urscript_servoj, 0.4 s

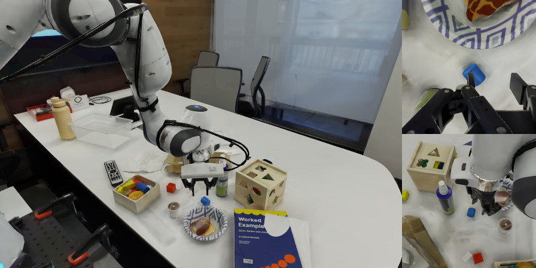R joints -19 50 5 -112 -10 164 -49, 575 -129 76, 4 0 -100, -66 75 -2, 48. Camera 39 -579 669, 69 57 -44, 63 -77 -1
servoj([-0.3346, 0.8715, 0.0835, -1.9632, -0.1746, 2.8619, -0.8552])
rq_move(116)

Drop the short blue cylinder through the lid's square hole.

servoj([-0.2603, 0.8794, 0.0296, -1.9494, -0.0208, 2.8827, -0.5603])
